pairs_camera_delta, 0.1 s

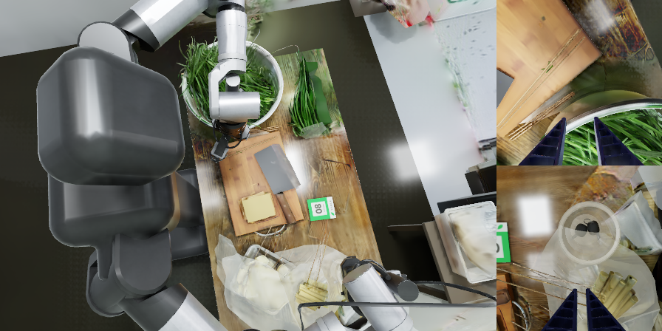R 281 317 788, 21 20 96, 13 96 -23, 11. L -64 -109 956, -12 17 98, -91 -42 -4, 30. Camera 1057, 0 -23 -97

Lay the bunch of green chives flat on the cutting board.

R: position x=+0 y=+0 z=+0 rotation rx=+0.0 ry=+0.0 rz=+0.1 grip=-1 | L: position x=-4 y=-19 z=+0 rotation rx=+0.5 ry=-1.0 rz=-8.9
